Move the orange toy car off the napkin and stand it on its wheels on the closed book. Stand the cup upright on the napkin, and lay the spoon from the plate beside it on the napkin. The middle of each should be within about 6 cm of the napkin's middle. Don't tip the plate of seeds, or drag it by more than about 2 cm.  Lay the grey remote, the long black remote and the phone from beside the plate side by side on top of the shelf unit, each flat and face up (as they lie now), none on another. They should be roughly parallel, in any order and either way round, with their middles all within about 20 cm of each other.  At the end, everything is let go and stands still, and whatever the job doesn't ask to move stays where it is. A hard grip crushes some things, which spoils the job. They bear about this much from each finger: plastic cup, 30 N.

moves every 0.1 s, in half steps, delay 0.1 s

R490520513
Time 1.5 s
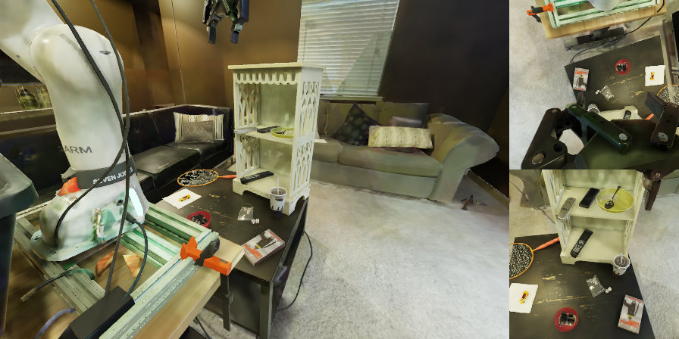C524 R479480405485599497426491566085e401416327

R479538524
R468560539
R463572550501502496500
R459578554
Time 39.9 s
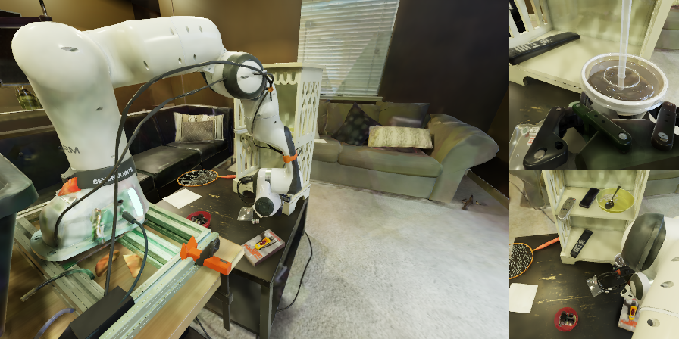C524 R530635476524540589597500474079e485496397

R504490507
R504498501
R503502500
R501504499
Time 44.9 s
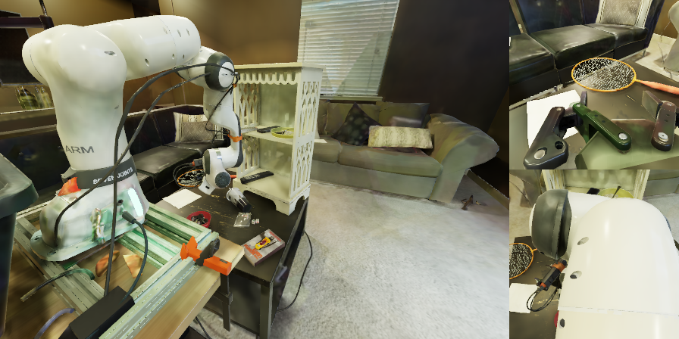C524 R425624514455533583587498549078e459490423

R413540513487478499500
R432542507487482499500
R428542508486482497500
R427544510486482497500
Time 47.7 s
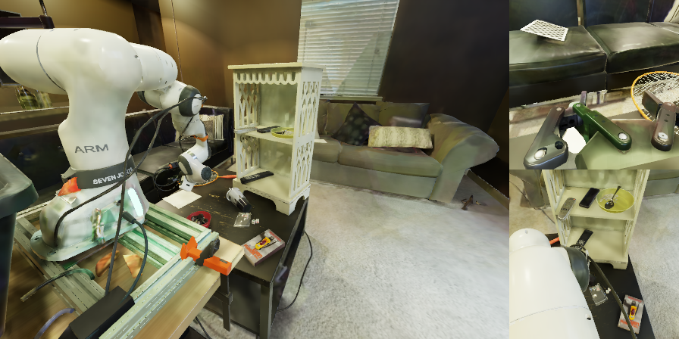C524 R375638528427535559563499578078e428512432

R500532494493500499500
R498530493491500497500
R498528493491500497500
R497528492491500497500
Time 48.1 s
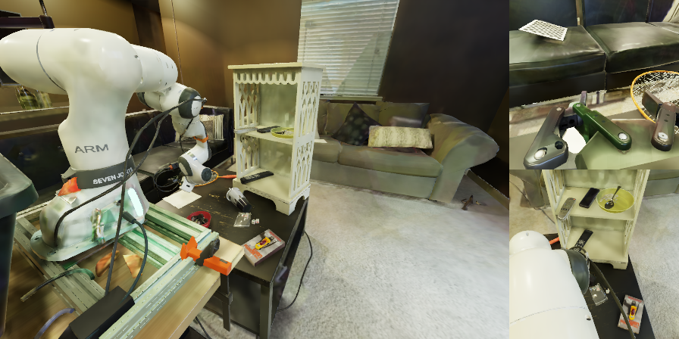C524 R375638529427535559563499578078e427513431

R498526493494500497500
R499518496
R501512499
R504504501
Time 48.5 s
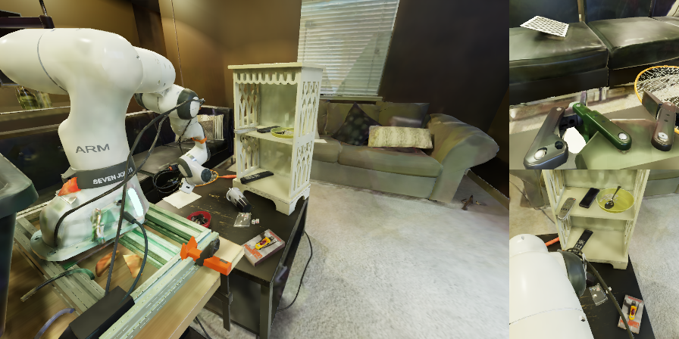C524 R374641527427537558562501578078e425514431

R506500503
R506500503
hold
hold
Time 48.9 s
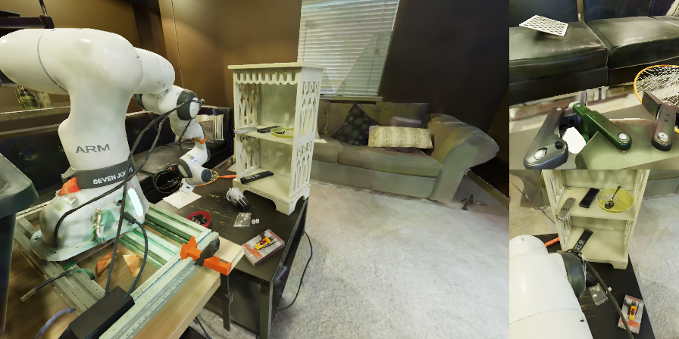C524 R375642528427537558562500578078e425515431

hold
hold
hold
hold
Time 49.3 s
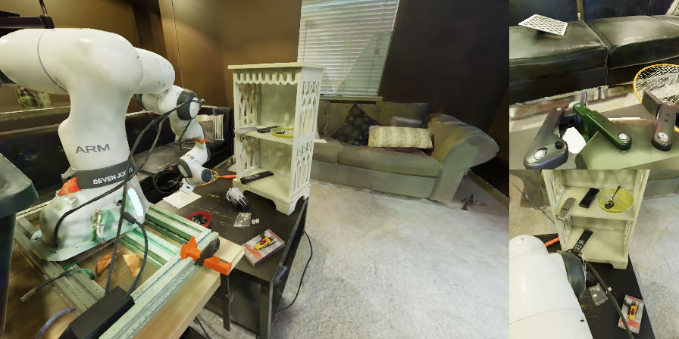C524 R375642528428538558563500578078e425515431

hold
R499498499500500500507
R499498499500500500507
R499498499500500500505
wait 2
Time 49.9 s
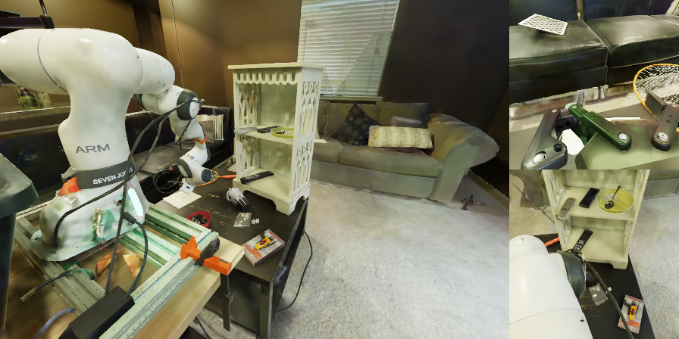C524 R375642528428538558563501578085e426515431

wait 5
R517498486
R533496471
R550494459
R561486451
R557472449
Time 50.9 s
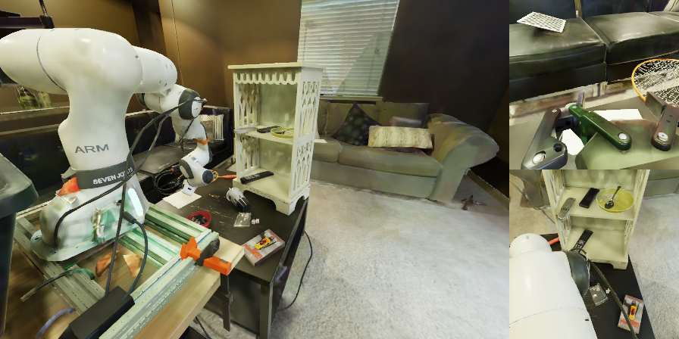C524 R381644524429539559564501576085e429513431

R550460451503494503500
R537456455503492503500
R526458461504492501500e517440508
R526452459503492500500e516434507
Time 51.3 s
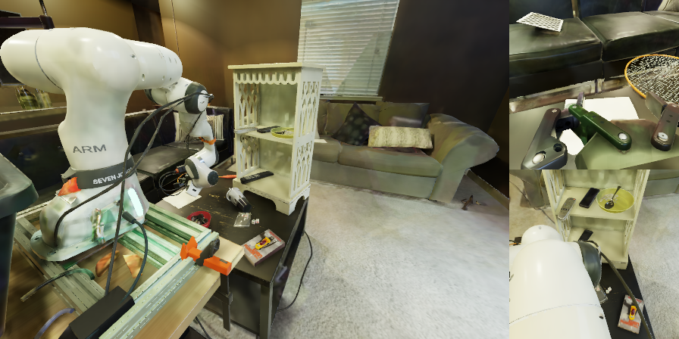C524 R388641520430538560565501576085e435508431

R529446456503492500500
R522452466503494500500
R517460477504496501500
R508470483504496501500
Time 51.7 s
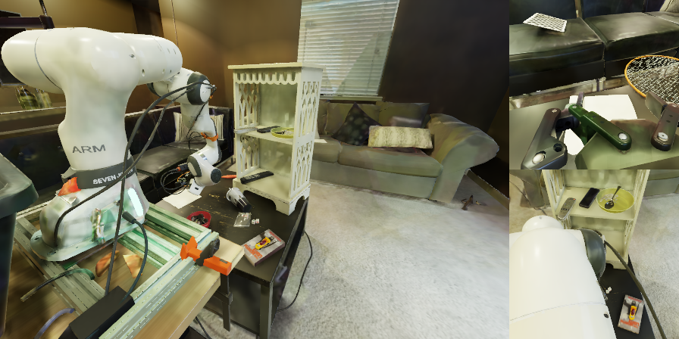C524 R392637516429539558564501577085e437502432

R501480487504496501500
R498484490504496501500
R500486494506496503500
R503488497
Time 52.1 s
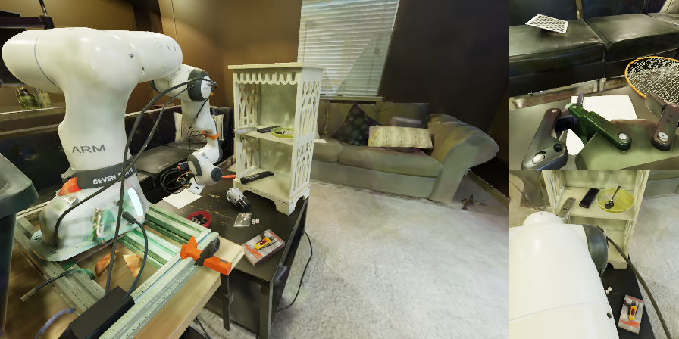C524 R392635514428538558563501577085e438500432

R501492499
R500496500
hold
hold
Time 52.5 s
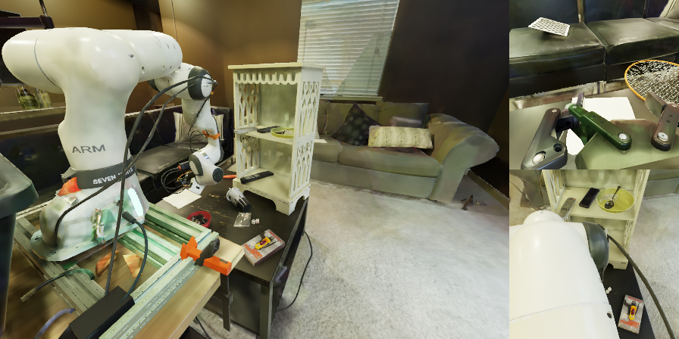C524 R392634514428537558563500578085e438499432

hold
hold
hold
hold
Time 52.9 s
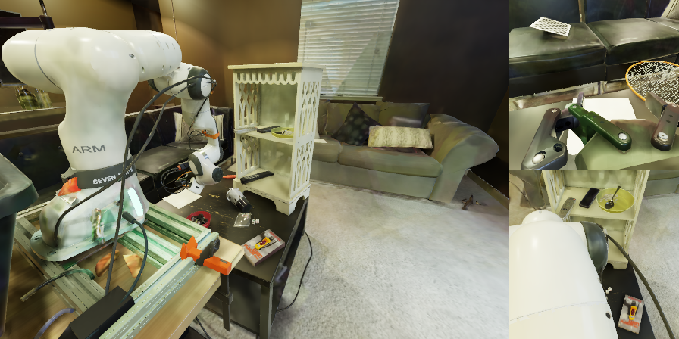C524 R392634514427537558562500578085e438499432

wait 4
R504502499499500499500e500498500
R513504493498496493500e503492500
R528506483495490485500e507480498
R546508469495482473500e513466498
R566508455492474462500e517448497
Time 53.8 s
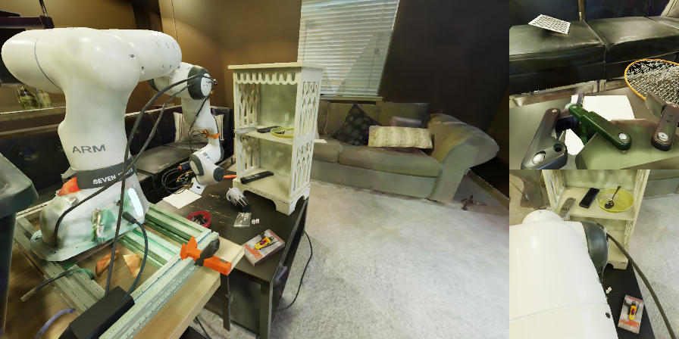C524 R395635513428541556561498580085e438497432

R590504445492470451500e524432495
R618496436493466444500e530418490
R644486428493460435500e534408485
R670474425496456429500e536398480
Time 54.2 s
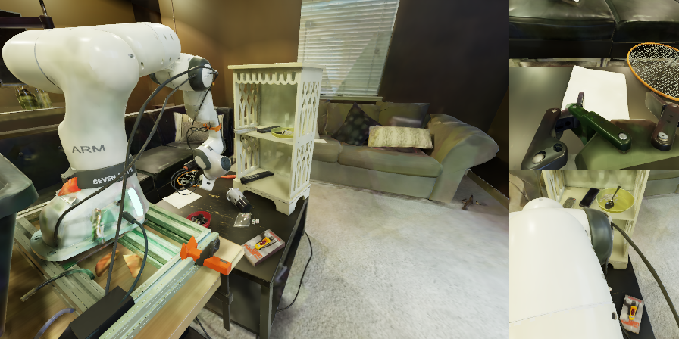C524 R410637506433561543546487588085e441489431

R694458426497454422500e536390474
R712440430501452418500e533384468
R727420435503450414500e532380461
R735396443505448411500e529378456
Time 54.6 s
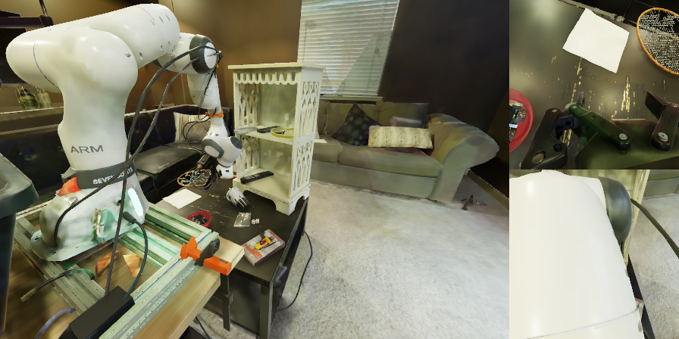C524 R443632497456584530517475595085e445476428

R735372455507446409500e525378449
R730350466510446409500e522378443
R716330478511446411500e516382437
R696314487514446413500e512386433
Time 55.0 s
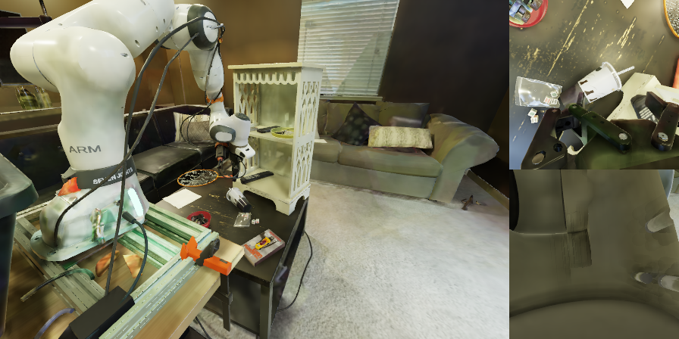C524 R481614493492596527481472594085e448461421

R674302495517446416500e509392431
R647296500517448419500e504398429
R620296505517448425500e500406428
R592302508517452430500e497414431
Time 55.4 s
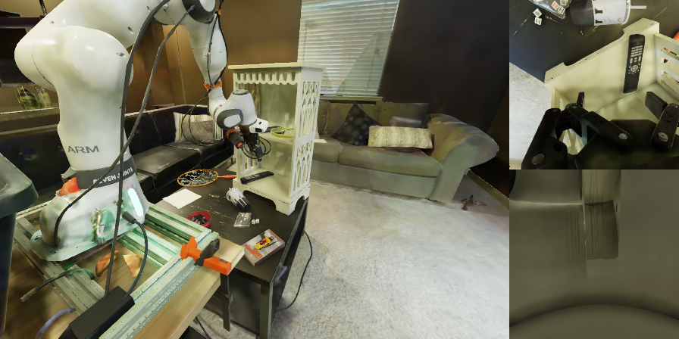C524 R508585495525589537448480583085e449447413

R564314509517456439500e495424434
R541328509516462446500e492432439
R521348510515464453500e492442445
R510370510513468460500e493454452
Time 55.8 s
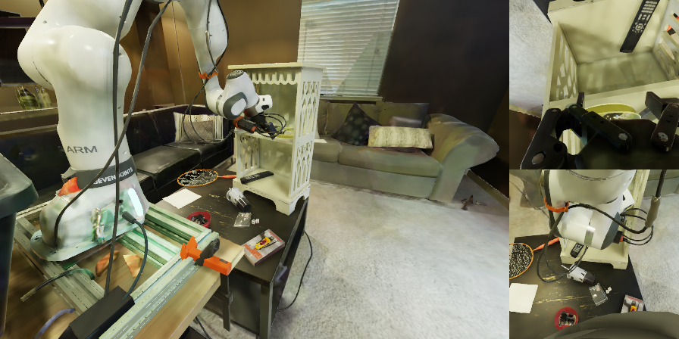C524 R518560496541576550430491571085e448437405

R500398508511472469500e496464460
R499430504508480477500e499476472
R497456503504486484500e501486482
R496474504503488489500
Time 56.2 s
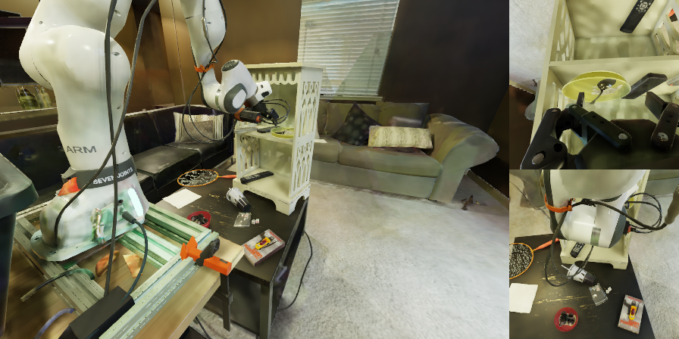C524 R519548497545569557424497565085e447433401

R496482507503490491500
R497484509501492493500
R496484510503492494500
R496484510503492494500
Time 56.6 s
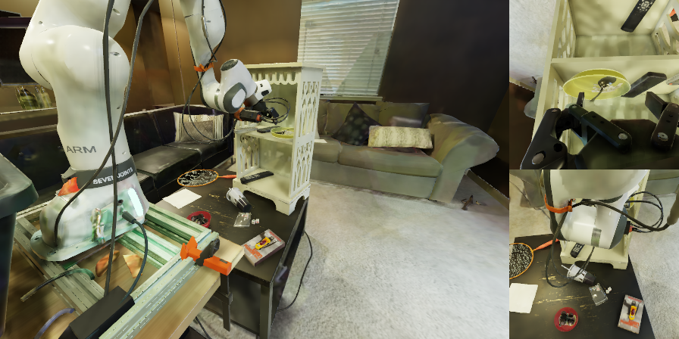C524 R519548496545569557423498564085e447432400

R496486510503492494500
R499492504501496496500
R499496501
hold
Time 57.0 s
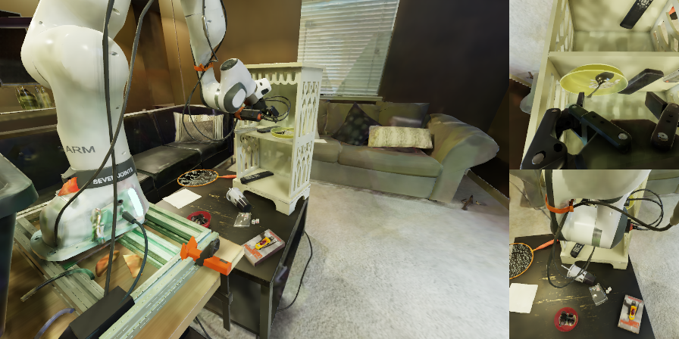C524 R519546497545567559421499561085e448432399

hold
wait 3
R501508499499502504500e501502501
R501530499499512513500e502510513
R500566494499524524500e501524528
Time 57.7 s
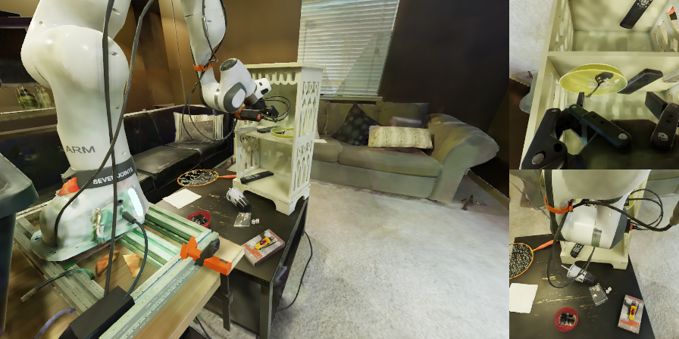C524 R519546497545567559421499561085e448433400

R497610492498540540500e499542550
R490652490497556552500e496562571
R483684492495570559500e489584592
R472706495497582564500e481602606
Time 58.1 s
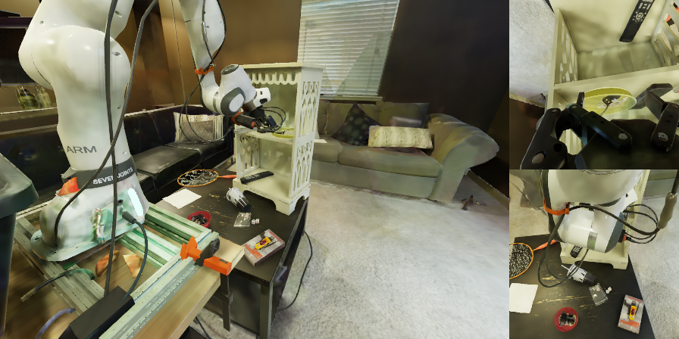C524 R516563492541578547439485578085e446437405

R458720498498590565500e469618612
R442726497500596564500e458632615
R431724497500602561500e447642610
R419716500501604557500e434648603
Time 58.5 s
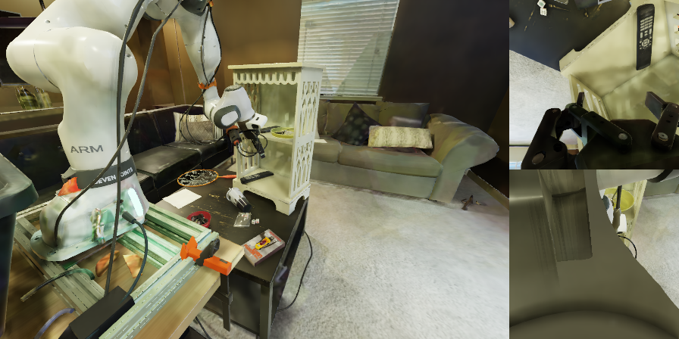C524 R506593486529591528487474596085e441450418

R410702507502602552500e422650592
R404688516504598548500e417650578
R401670527505592544500e413646564
R406652534506582537500e416638550
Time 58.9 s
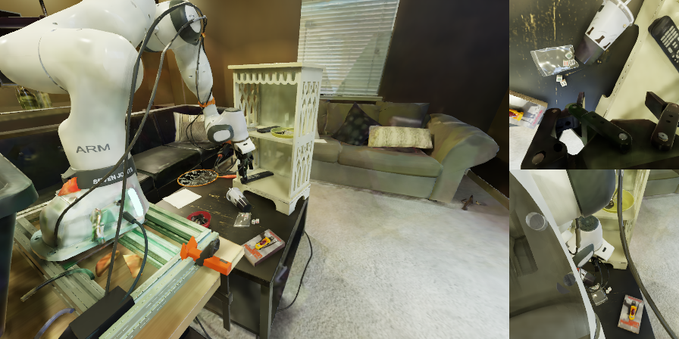C524 R489620483514598517541479589085e431467429

R413632538506572531500e423628537
R426610540508560527500e433612527
R441588538506548523500e445594517
R464562535505534515500e462572511
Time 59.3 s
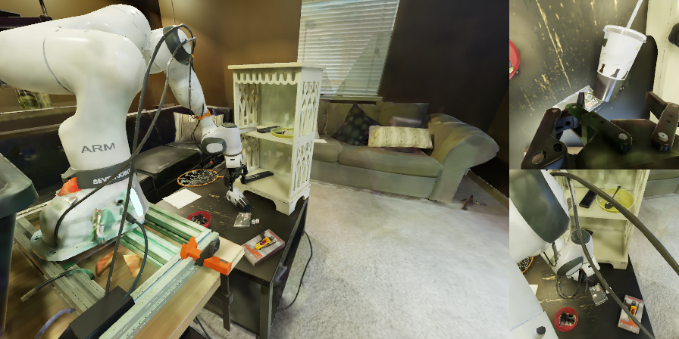C524 R476636485505599515569485571085e422480434

R482540530504522510500e477550506
R495526526503514506500
R499518521503508506500
R499514518501506504500
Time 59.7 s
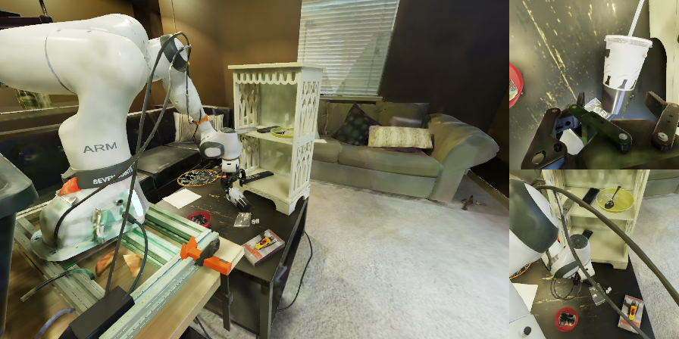C524 R474639487504599516574487566085e418485435

R497514517503506503500
R496514516503506503500
R496514513
R499512507
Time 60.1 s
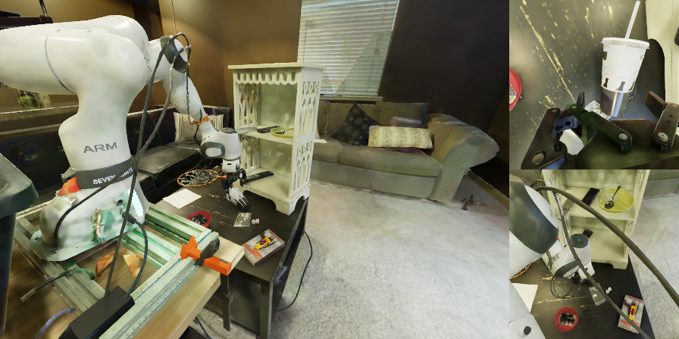C524 R473640488503599517576487564085e418486435

R500508503
hold
hold
R500496500
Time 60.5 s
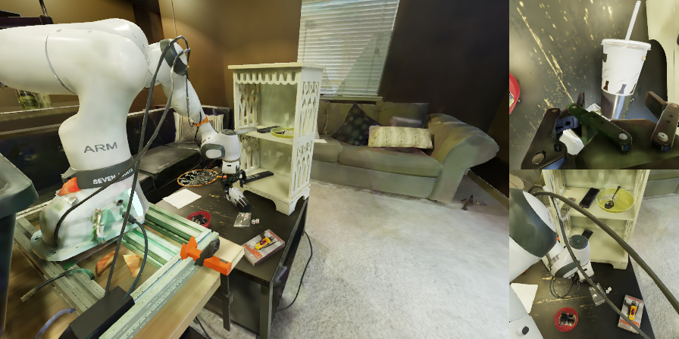C524 R473641489503599517576487564085e418488435

R500494500
R499496499
R499496499
R499496499
R499496499
R499496499
R499496499
R507514510500504500500
R513532521503508500500
R522554532504512499500
R529574539504512496500
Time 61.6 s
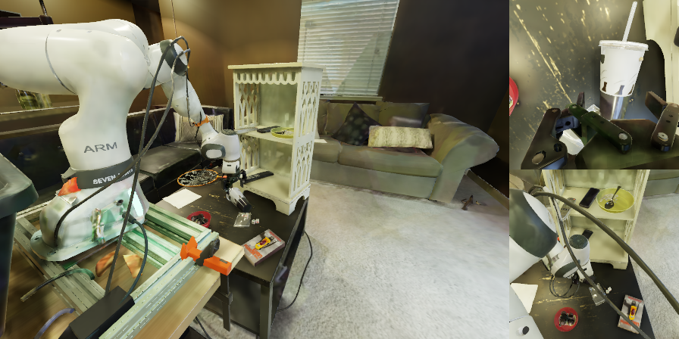C524 R474642491503598518578486561085e418490435

R530580535504510496500
R529578528501506496500
R523572522
R520564519
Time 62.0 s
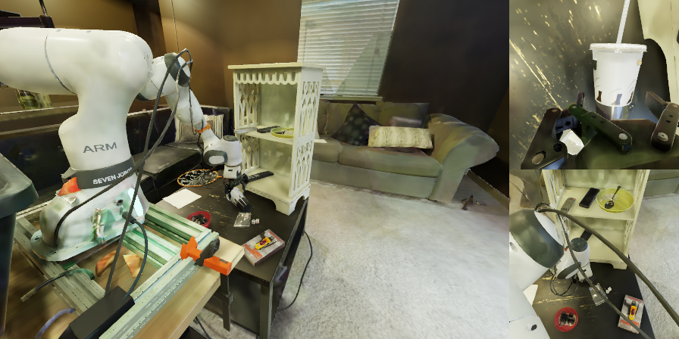C524 R476651494505598519581485557085e419499434

R516560518
R514558517
R513544512e528550488
R513542512e530546490
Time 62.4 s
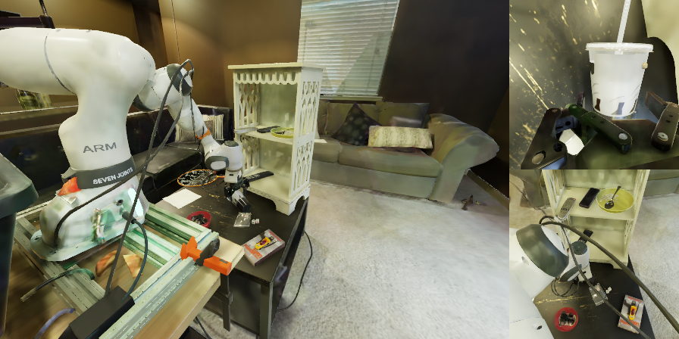C524 R477657496505598519581485557085e420506433

R512540511
R512536514
R509532511
R507532510
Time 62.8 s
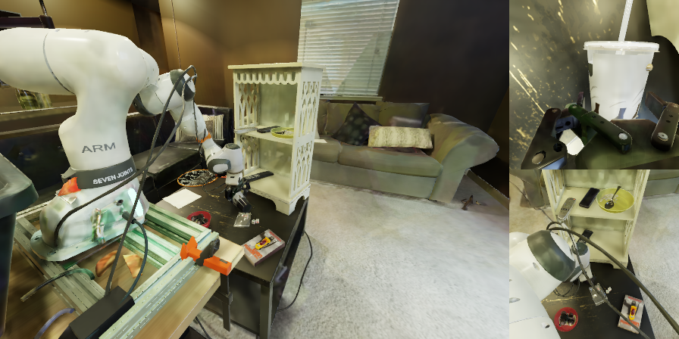C524 R478660497505598518581486557085e422510433

R506532508
R507534510e527534487
R509534508e529536487
R511528508
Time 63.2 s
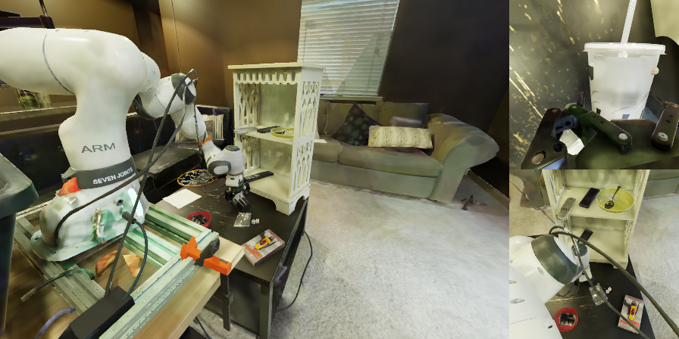C524 R477663497504598517581486558085e423513432

R513520507504502496500
R511516508504500496500
R509514508503500494500
R507512507503500494500
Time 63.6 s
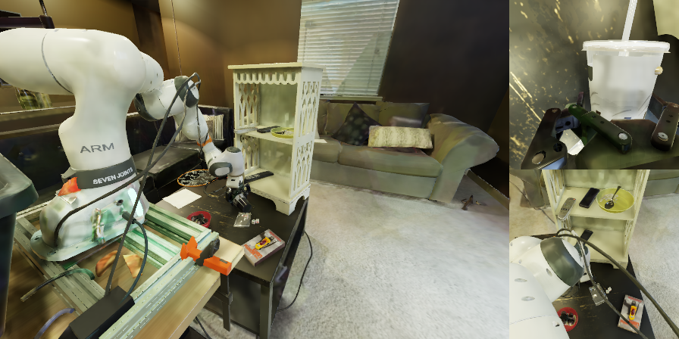C524 R478664497504598518581487557085e425514431

R509512506503500494500
R506512503
R504510501
R504506501
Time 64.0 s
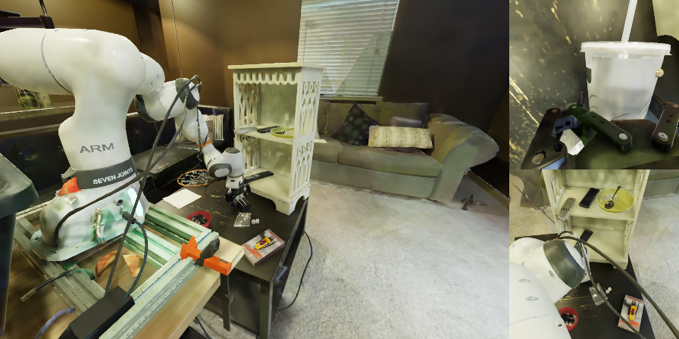C524 R478666498506598519581484557085e426516431

hold
hold
hold
hold
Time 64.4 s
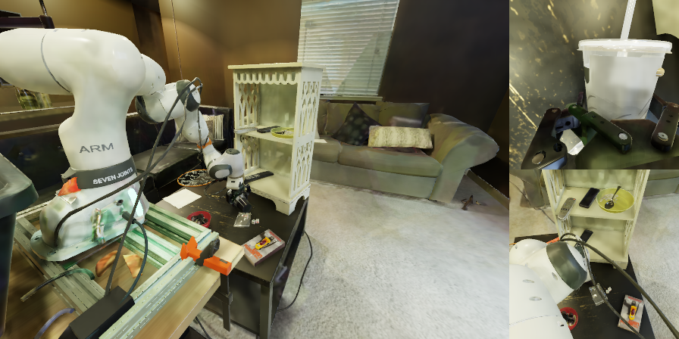C524 R479666498506598519581484557085e426517430

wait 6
R499498499500500500493
R499498499500500500493
R499498499500500500495
hold
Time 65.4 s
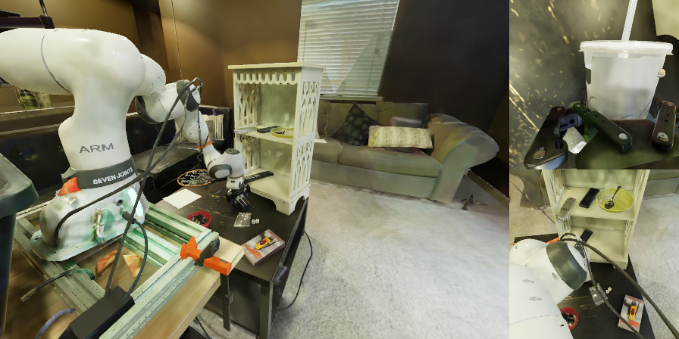C524 R479666498506598519581484557078e426517430

hold
hold
hold
hold
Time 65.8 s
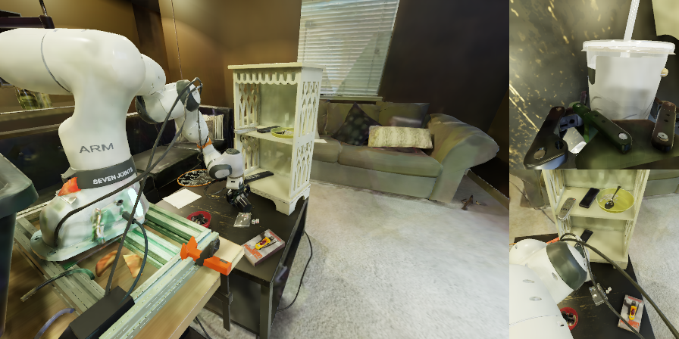C524 R479666498506598519581484557078e426517430

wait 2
R489496509
R481494520
R471494527499498501500
R465494533499496501500
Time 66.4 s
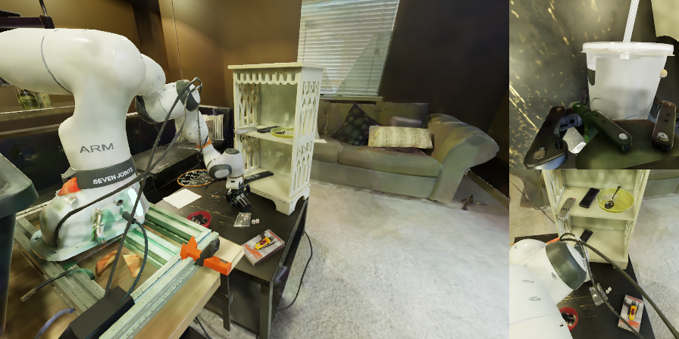C524 R477665499506598520581483556078e425516431

R462494533497492500500
R462496530499490501500
R462498525499488501500e501496501
R464496523501486504500e509492503
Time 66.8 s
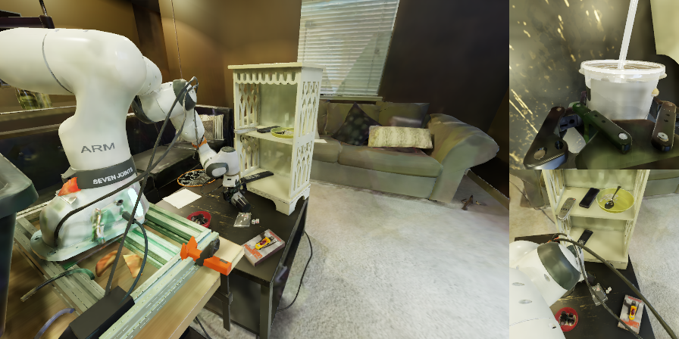C524 R472665503507598520578483560078e423516431

R465494522503486506500
R469490520504486507500
R479490516503488506500
R483488514503488506500
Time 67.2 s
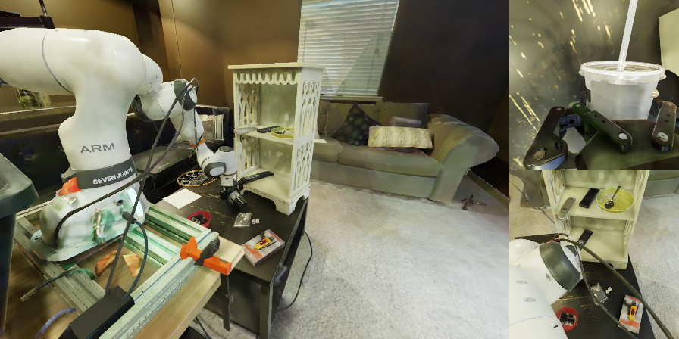C524 R467664505504598521575483564078e423515431

R485486513504488504500
R486486512504488504500e527478504
R485484513506488506500e528476502
R488482513506488506500
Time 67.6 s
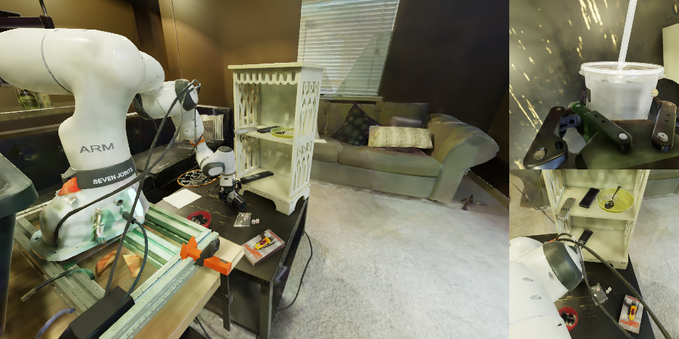C524 R465664506501597523573483567078e425514431

R489480512504488507500
R496482510503492503500
R499484507501494501500
R502486507
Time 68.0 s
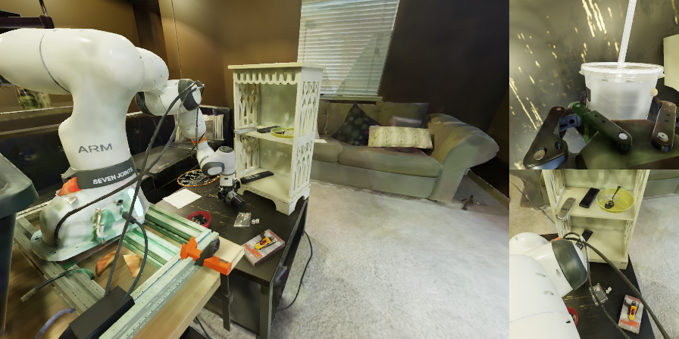C524 R463664507498597524571484569078e427513431

R503488506
R503488506
R503488506
R504488504
R504490504
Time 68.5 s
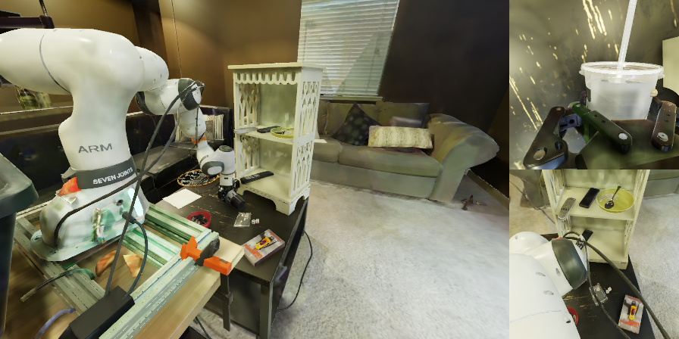C524 R463663507498597524570484570078e427512432

R504494501
hold
hold
hold
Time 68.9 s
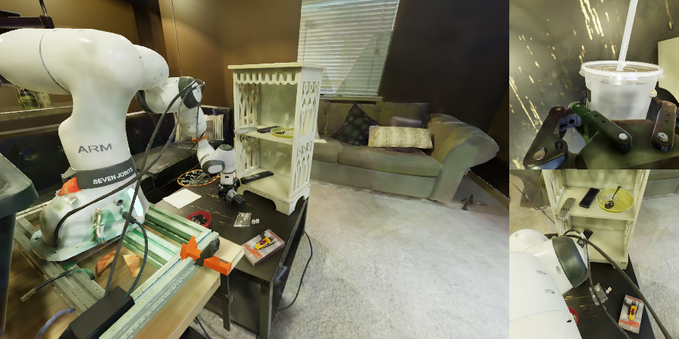C524 R463662508498597525570484570079e427511432

R499504499
R499504499
R499504499
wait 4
R494506500499500499500
R490510504496498496500
R486512509494498494500
R482514513493498493500
R485514513494500494500
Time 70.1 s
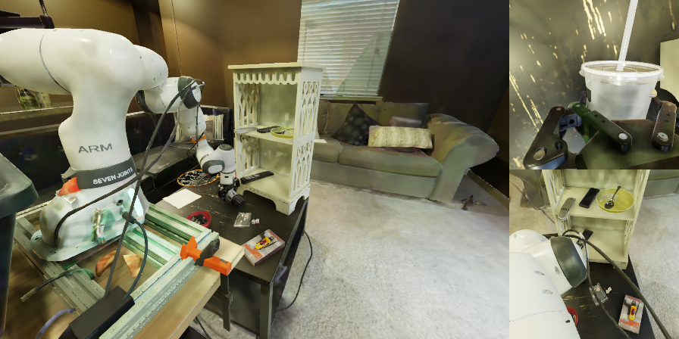C524 R462662507499597522568484572079e426512432

R486514517497500494500
R488514521
R490514521499502496500
R489514523
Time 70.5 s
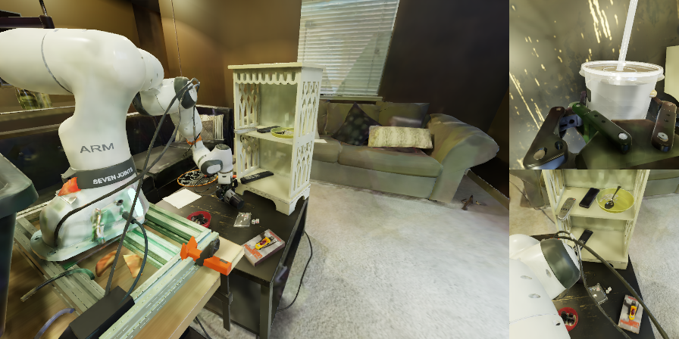C524 R460663508501598521567484572079e423513432

R486514526499500496500e491532492
R486514526e494530492
R489512523
R493510521
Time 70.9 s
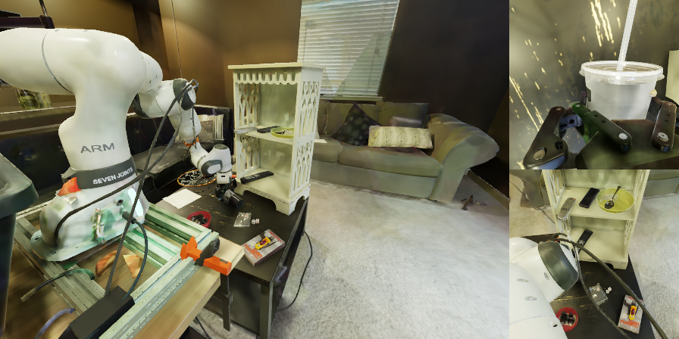C524 R459664509502598519566484573079e422514432

R493510519
R495510517
R495510517
R496510516
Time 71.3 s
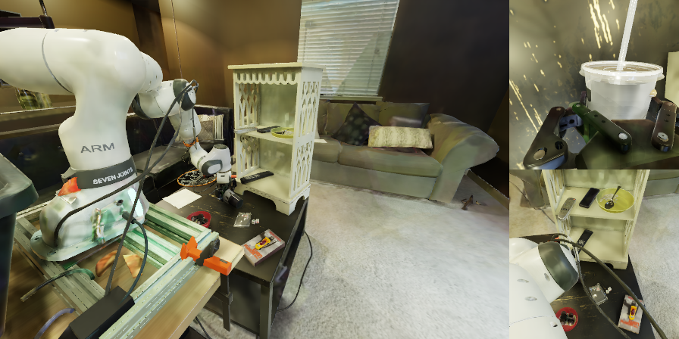C524 R459664510502598519567484573079e422515431

R496508510
R499508504
R499508499
R499508496
